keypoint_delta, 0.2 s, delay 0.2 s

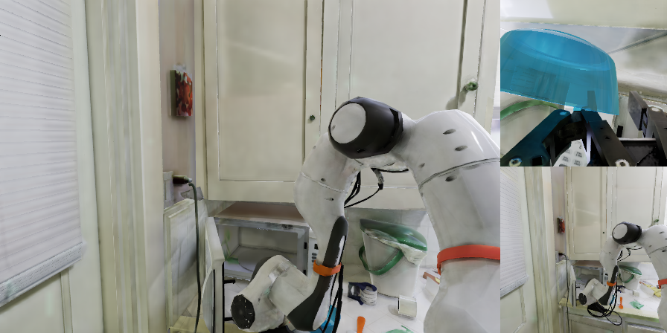R 174 525 801, 55 43 72, -83 21 51, 37. Camera 568, 0 11 99, 100 -1 0

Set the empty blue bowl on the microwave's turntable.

R501500500469508519530492482
